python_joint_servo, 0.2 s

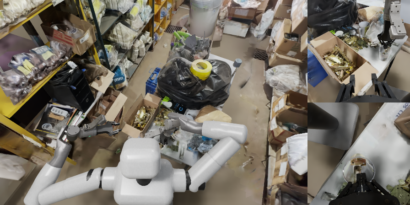R joints 128 44 -126 -124 54 39 50, 273 -91 92, -7 20 -98, 94 33 0, 1. L joints 57 69 -71 -132 -71 34 -52, 303 176 245, 36 -84 -40, -92 -39 0, 35. Camera -138 -31 1199, 55 0 -84, 2 -100 2
right.servo_j([2.225, 0.764, -2.205, -2.170, 0.945, 0.676, 0.868])
right.gripper.move(0.001)
left.servo_j([0.993, 1.213, -1.246, -2.304, -1.239, 0.586, -0.913])
left.gripper.move(0.035)

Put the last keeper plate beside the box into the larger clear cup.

right.servo_j([2.220, 0.747, -2.206, -2.179, 0.942, 0.690, 0.854])
right.gripper.move(0.000)
left.gripper.move(0.036)
